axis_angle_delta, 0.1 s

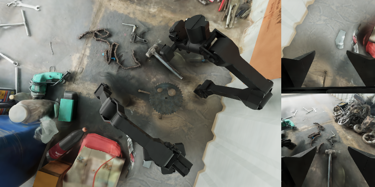R 222 -44 293, 49 59 -64, 76 -65 -1, 86. L -323 -39 192, -42 -8 -90, -12 99 -3, 86. Camera -50 55 861, 4 3 -100, 0 -100 -3

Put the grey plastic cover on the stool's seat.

right position: 0.0 0.0 0.0
left position: -7.2 3.8 -4.4; rotation: 0.10 0.00 -0.99 16.5
